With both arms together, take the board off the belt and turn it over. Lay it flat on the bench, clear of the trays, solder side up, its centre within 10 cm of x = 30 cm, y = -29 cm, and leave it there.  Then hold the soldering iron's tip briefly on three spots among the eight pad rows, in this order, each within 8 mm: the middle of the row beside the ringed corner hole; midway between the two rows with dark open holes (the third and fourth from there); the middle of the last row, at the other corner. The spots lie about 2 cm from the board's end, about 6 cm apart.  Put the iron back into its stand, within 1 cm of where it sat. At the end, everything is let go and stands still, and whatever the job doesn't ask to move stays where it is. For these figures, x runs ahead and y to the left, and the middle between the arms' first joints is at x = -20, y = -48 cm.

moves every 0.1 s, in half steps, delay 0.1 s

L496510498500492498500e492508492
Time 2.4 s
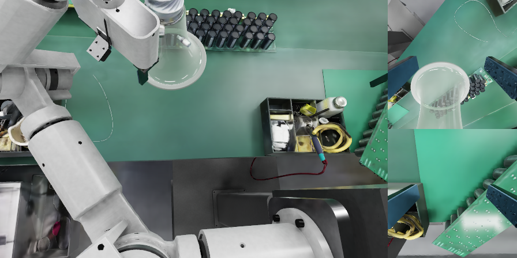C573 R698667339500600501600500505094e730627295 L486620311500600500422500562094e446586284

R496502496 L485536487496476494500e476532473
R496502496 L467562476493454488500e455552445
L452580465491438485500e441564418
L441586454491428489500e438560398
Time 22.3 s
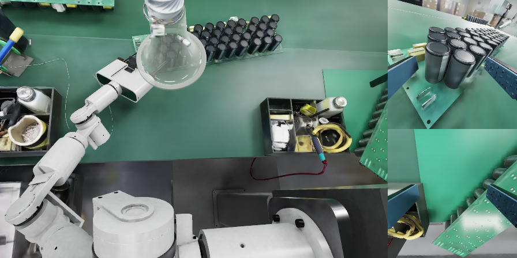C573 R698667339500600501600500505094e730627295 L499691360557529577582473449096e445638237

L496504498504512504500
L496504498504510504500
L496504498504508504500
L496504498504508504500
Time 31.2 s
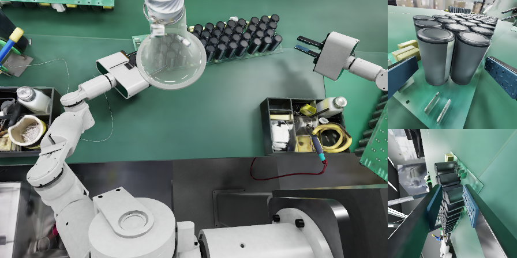C573 R634686388434541563522591464028e724602310 L501697364570530565570485430096e451637254

hold
L502500502
L504500502
L504500502
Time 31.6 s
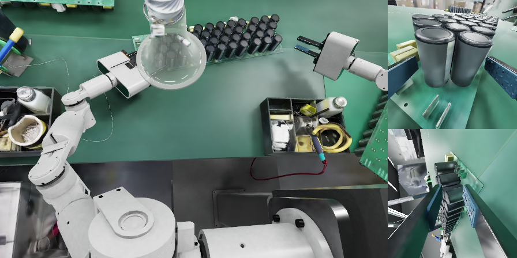C573 R634686388434541563522591464028e724602310 L501698364570530565570485430096e452638255

L502502502
hold
L500502502
L500502500500502500495
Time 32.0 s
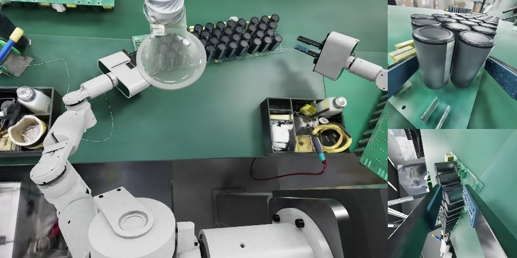C573 R634686388434541563522591464028e723602310 L502698365570530565570485430096e453638255

L500500500500502500495
hold
hold
hold
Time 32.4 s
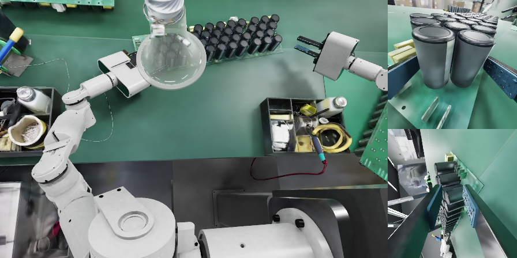C573 R634686388434541563522591464028e723602310 L502698365571530564570485430092e453638256

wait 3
L500500500500500500495
L500500500500500500495
L498500500500500500494
L498500500500500500494
L500500500500500500492
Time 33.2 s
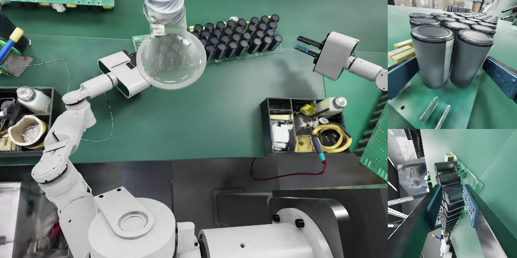C573 R634686388434541563522591464028e723602310 L502698365571530564570485430090e453638256

hold
L500500500500500500489
L500498500
hold
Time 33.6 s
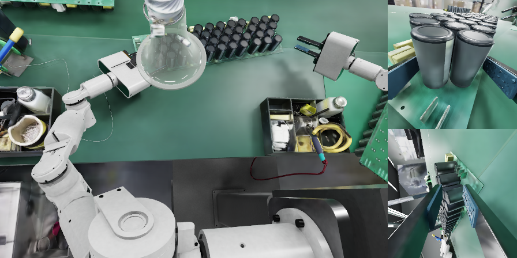C573 R634686388434541563522591464028e723602310 L502698365571530564570485430090e453638256

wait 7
L500498502
L502494504
L504494504502500498490
L502492504
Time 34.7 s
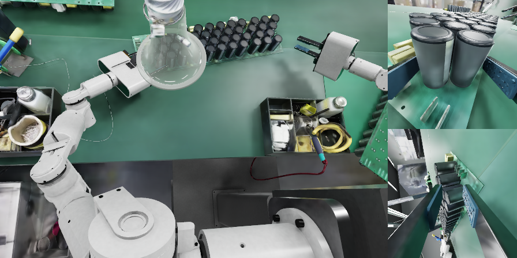C573 R634686388434541563522591464028e723602310 L502698365571530564570485430090e453638256

L502490504
L504488506
L502486506498500498490
L500484504494500496490
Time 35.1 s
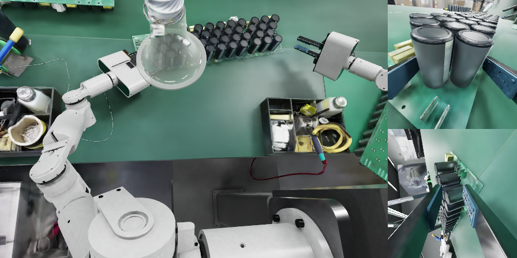C573 R634686388434541563522591464028e723602310 L502698365570531564570486430090e452637256

L502482504494500496490
L502482502494500496490
L500482504492500496490
L502482504490500495490
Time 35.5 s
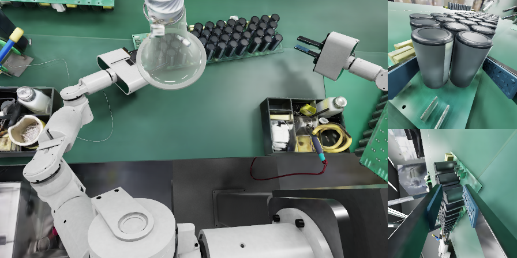C573 R634686388434541563522591464028e723602310 L501696365571533562570483430090e450635256

L502482504492498494490
L500482504492498494490
L502482504490500495490
L502480506490500495490
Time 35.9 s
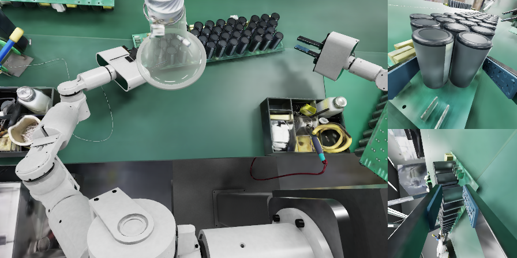C573 R634686388434541563522591464028e723602310 L501694366571536561569478431089e448632257

L500482506490498495490
L500482504490498495490
L500482506490498493490
L500482506490498493490
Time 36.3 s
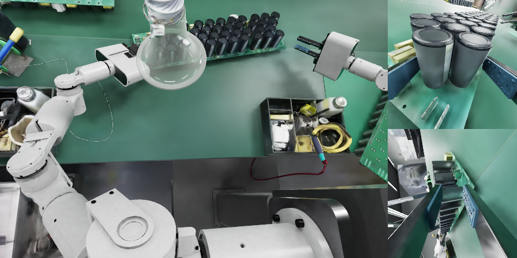C573 R634686388434541563522591464028e723602310 L501691366571539558569473433089e446629258

L502482506488500493490
L500482508488500493490
L500482508490498495490
L500482508490498495490
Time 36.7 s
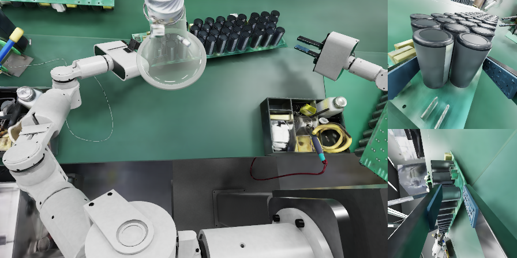C573 R634686388434541563522591464028e723602310 L501689367572541555569467435089e445626261

L500484508488498493490
L502484506488498493490
L500482508488498493490
L500482508488500493490
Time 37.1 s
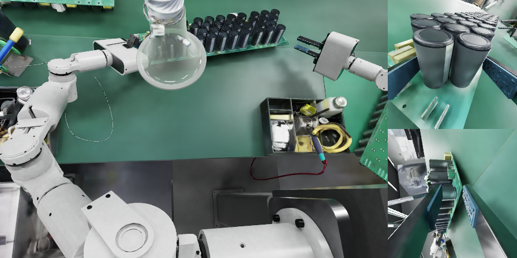C573 R634686388434541563522591464028e723602310 L501687368573544552568460438089e445623264

L502482508490500495490
L499482510490498495490
L500484508488498493490
L502484508488498493490
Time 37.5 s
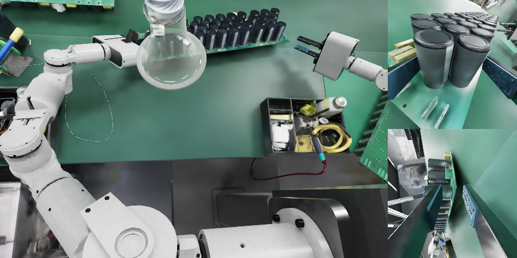C573 R634686388434541563522591464028e723602310 L500685369574546549567455442089e445621267

L499484510490498495490
L499484510492498496490
L502488506494498496490
L502492504
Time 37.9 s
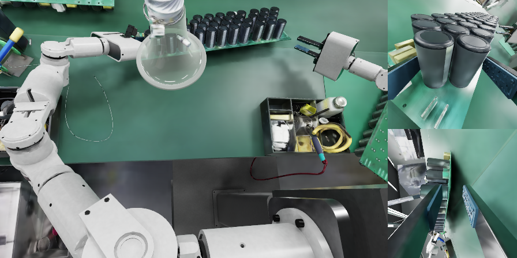C573 R634686388434541563522591464028e723602310 L500683370574548546567450445089e446619270

L500492504
L500494502
L502494502
L502492504
L500494502
L502496502
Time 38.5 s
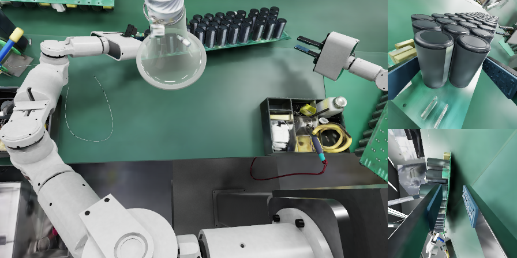C573 R634686388434541563522591464028e723602310 L500683371574548546567449445088e446619270

hold
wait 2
R490502507494500502500
R481502515490500503500
R485500513492500504500
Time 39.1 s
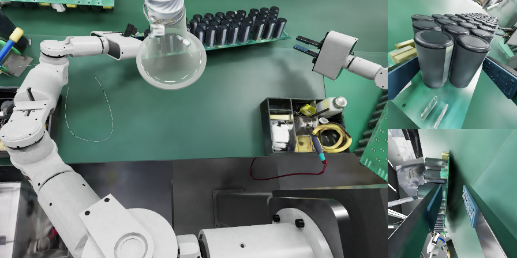C573 R633687389434543562521590461028e722602310 L500683371574548547567449446088e446619270

R487502511
R485506513
R483506513
R485504511
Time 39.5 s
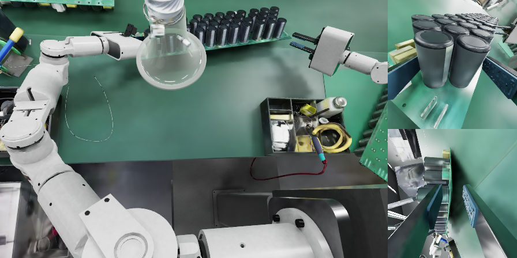C573 R630687392433543561520589459028e720604311 L500683371574548547567449446088e446619270

R487504509
R489506509
R491504510
R494502506
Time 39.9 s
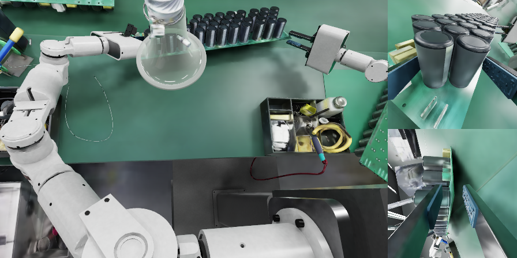C573 R627688394433543561520589459028e717606310 L500683371574548547567449446088e446619270

R494504506498500500495
R494504506498500500495
R494504506
R494504506
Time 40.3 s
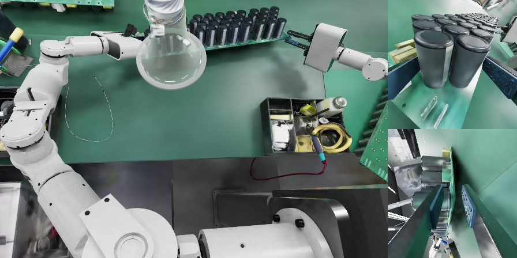C573 R626689396433544560520589458024e715608310 L500683371574548547567449446088e446619270

R494504506
R496502504
R496502504
R496502504
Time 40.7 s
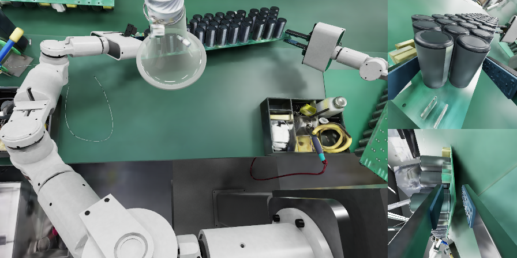C573 R625690397433544560520589458024e714610310 L500683371574548547567449446088e446619270

R498502502
R498502502500500500494
R496502502500500500494
R498502504
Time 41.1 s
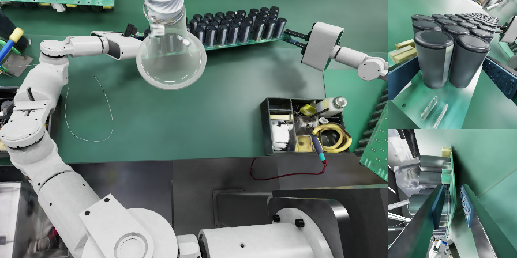C573 R624690397433544560521589458021e713612309 L500683371574548547567449446088e446619270

R498502504
R498504502
R498502502
R498502502
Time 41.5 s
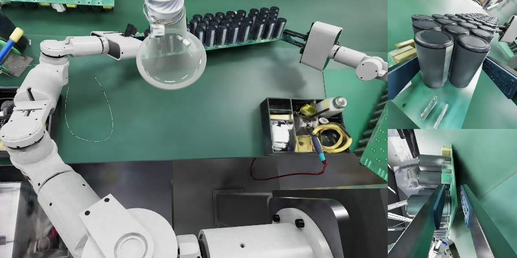C573 R623690398433544560521589458020e713614308 L500683371574548547567449446088e446619270

R498502504
hold
R500500500500500500495
R500500500500500500495
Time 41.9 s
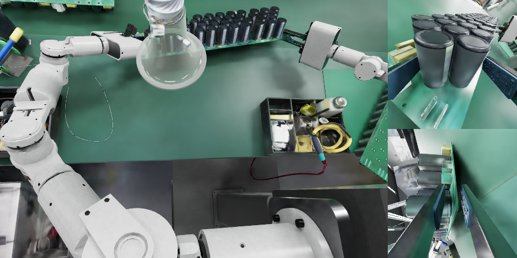C573 R622691398433544560521589459019e712615308 L500683371574548547567449446088e446619270

R500500502500500500494
R500500500500500500495
R500498500500500500495
hold
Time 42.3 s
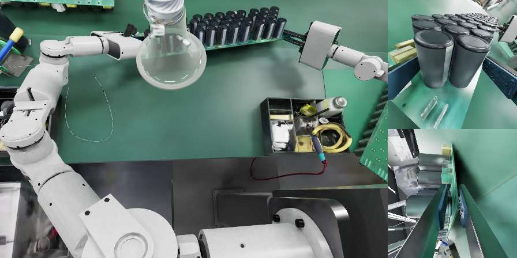C573 R622691398433544560520589458012e712616307 L500683371574548547567449446088e446619270

hold
hold
hold
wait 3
R500498500500500500491
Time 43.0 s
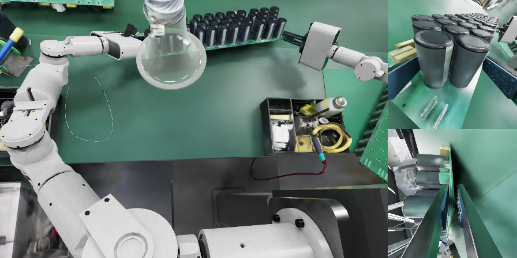C573 R622691398433544560520588458010e712615308 L500683371574548547567449446088e446619270

R500500500500500500491
hold
hold
hold
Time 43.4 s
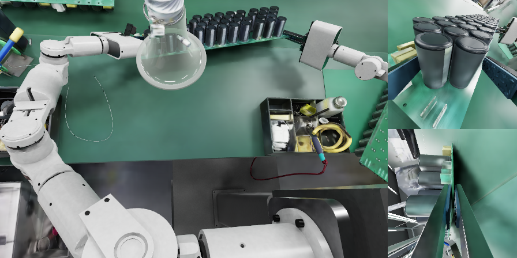C573 R622690399433543561519589458004e712615308 L500683371574548547567447448088e446619270

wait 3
R500496500 L500502498
R498494502 L498504498
hold
R500498500 L500504498
R498496502502500500497 L498506496
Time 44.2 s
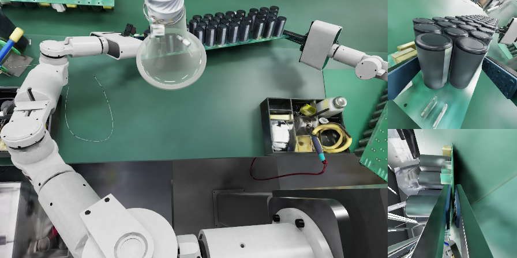C573 R622690399433544561519588458004e712614308 L500683371575547547567447448087e447619270

R498496502 L498506496
L500506498
R498498500 L498506498
R498496502 L498508496
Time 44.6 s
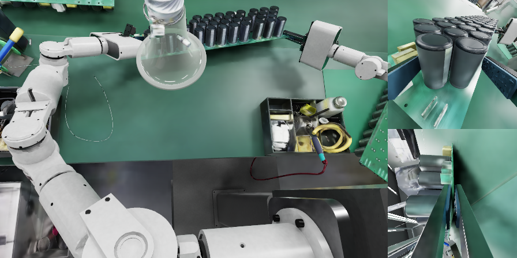C573 R622690399434543561519589458004e712613309 L499683371575546547566447447087e447620270

R498496502 L500508496
R498496502 L498508496500502502481
R498496502 L496510496
R498496500 L498510496
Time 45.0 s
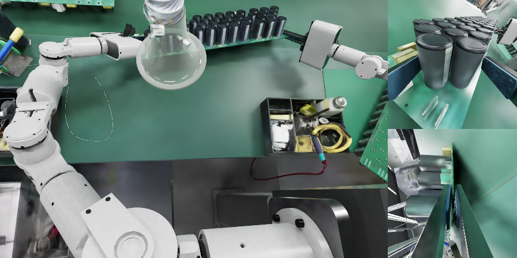C573 R622690399434544561519588457004e712613309 L499683371575546547566447447086e447620270

R498496500504500500497 L498510496
R498496502e502506496 L498512496
R498496502 L498512496
R498496502 L498510496
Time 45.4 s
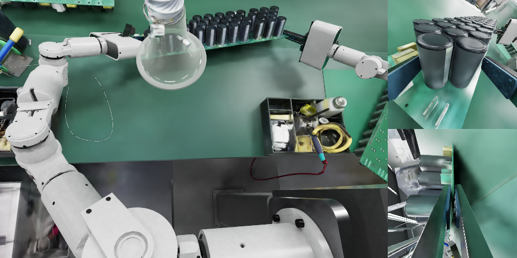C573 R622690399434543561519589458004e712613309 L499683371576545547565446447086e448620271

R500496502 L498510496
R500496502 L498510498
L498508498
L498506496
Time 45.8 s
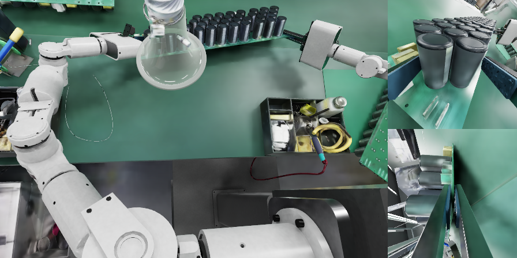C573 R622690399434544561519589458004e712612309 L499683371576545547565446447086e448620271

L500508498
L498508498
L498506496
L500508498
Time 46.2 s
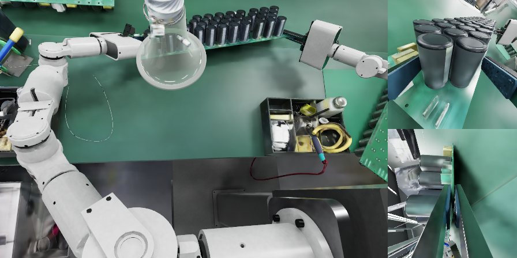C573 R622690399434544561519589458004e712612309 L499683371576545547565446447085e448620271

L498508498
L498506498
L500508498
L496508496500500502514
L494508496500500504510
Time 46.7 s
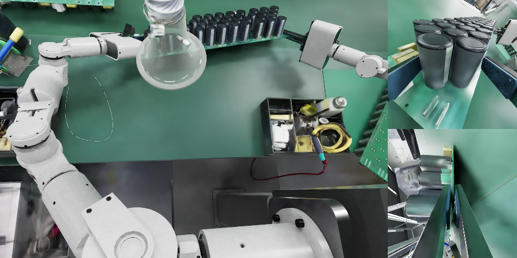C573 R622690399434544561519589458004e712612309 L499683371576545547565446447087e448620271

L492506496504504506505
L492504494506506506500
L490504493508506508500
L488506491509506511500
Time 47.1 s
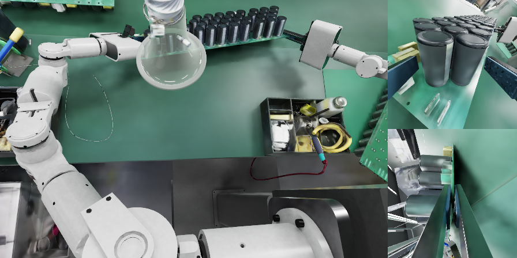C573 R622690399434544561519589458004e712612309 L499683370576546547565448445095e448620270

L489504489509506511500
L489504489510506509500
L487504489509506511500
L487502489509508511500
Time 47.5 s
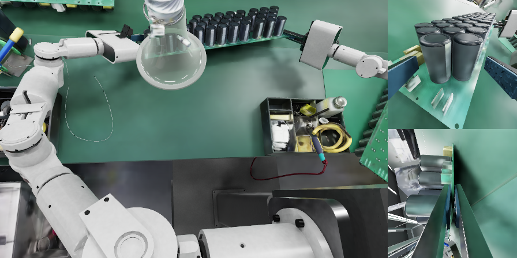C573 R622690399434544561519589458004e712612309 L497682369575546547566456439095e445619269

R500498498498500502498 L485502487511508511500
R498496494 L487502487511508513500
R500496494496500502498 L485502487513508513500
R500494494494498504498e510500499 L485502485513508513500
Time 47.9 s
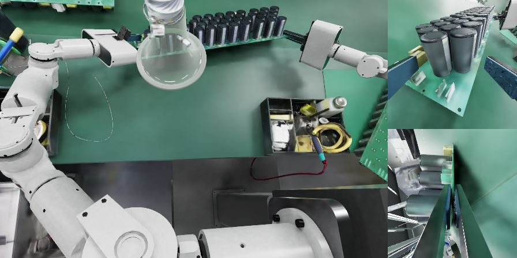C573 R622689398433544560519588457003e712611309 L494681367574548547565466432095e442618266

R498494492e512502497 L485502485513506513500
R500494492498498500498 L483502485515508513500
R500492494 L483504485513508513490
R498492494496498502498 L483502485513508513490
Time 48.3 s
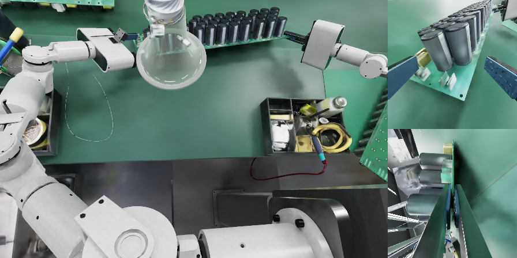C573 R622688396432545558518587454003e714610310 L491680365573548549564479426092e439617262

R498492494e512504495 L483502485515508513488
R500492494498500502498 L485502485515508513491
R498492492496500504498 L485502485515508515489
R498492494 L483502485517506515491
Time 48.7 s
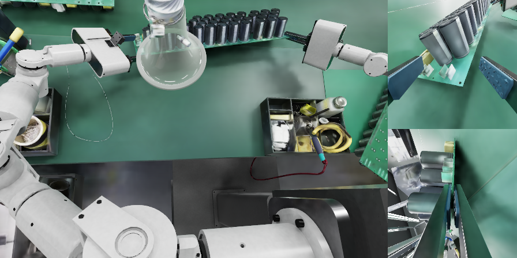C573 R622687395431545556517586452003e715608310 L488679362571549550561492421077e436616258

R500492494496500504499 L485502485517506513488
R498492494494500504499e512502497 L485504485515508513491
R500492494494500504499 L487504489515508515488
R498492492494500506499 L487504489515506515491
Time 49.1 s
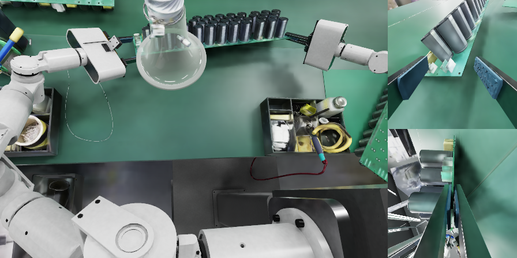C573 R622685393430546554516585449002e717607310 L486678360569548553558507419062e433615253

R498492492494502506499 L487504489517506515490
R498494492494502506499 L486504491517506515492
R498492492494500506499 L488506493515506515493
R498492492492502506499 L488506493515506515495
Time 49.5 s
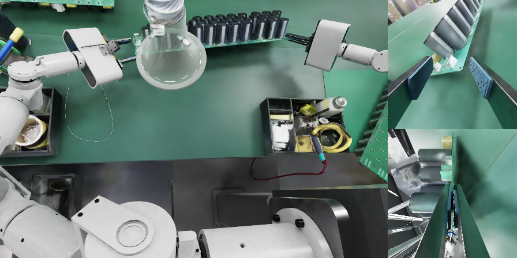C573 R622684391428546553513583446002e719607310 L483677358567548557553523418050e431615248

R498494492492502508500 L488506495515506515494
R498492494494502508500e510508495 L490506497515506515500
R500492494492504508500 L492506500515506515495
R498492494490504507500 L492508502515506515500
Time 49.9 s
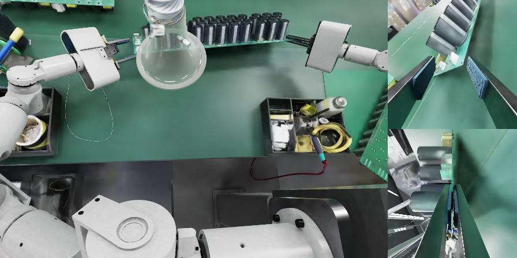C573 R622684389427546550512581443002e721608309 L481677358564547560547537420044e431616245

R498490494489504509500 L492508502513504515495
R498490494489504509499 L494508502513504515500
R498492494489506509499 L494508504513504515495
R496490494489506509499 L496510506513504513500
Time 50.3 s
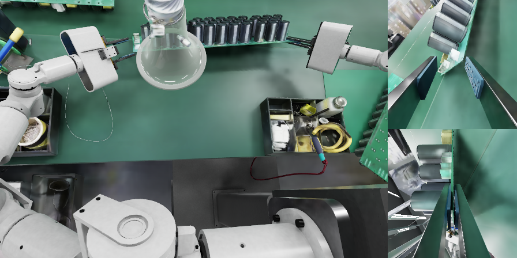C573 R621683386426546549509579439002e723607308 L479677359561547563541550424038e431617244

R498492498494504508499 L498508502508504508500
R498492500494504508499e506512492 L498508502506504508500
R498492496492504508498 L496508506507504510500
R498492498494504508498 L498508504508502508500
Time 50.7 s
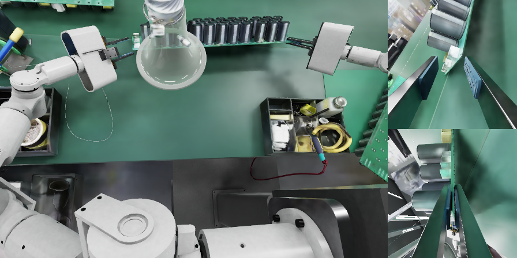C573 R621682385425545548506577436003e724608308 L479677361560546565536556426036e431618243

R498494498492504508498 L498508504506502508495
R498494498492504508498 L498508504506502508495
R498492498494504508498 L498506504506502508500
R500492500494504506498 L498508502504502508500
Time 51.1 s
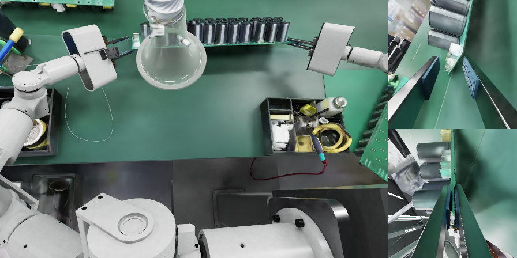C573 R621681384424545547504576435004e725608307 L478678362558546567534561428033e432619243

R500494502494504506498 L498508500504502506500
R498494502496504506498 L498508500504502504500
R498494500494504506497 L498508500504502506500
R498494500494504508497 L500508502504502506500
